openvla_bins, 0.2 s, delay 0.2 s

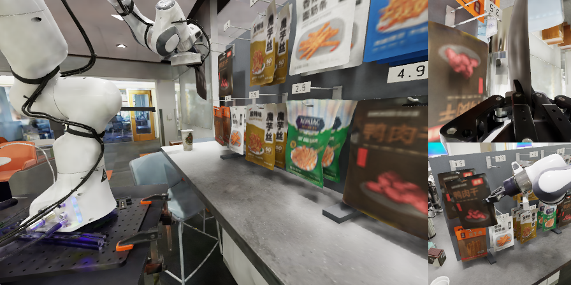R -89 -393 919, 23 25 94, -97 2 23, 7. Camera 291, -3 -98 -19

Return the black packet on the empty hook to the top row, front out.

135 125 131 130 126 126 20
